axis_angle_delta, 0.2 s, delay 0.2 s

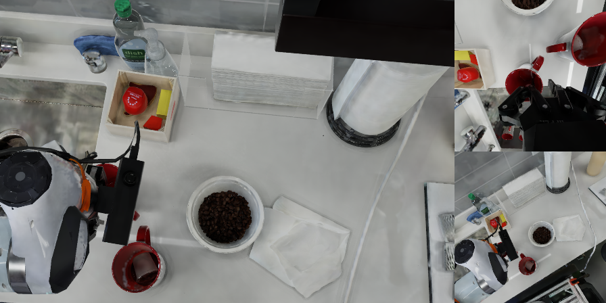R 333 19 100, 5 0 -100, -100 3 -5, 40. Camera 228 -235 948, 28 3 -96, 13 -99 0

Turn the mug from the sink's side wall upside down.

position: 0.1 0.0 1.3
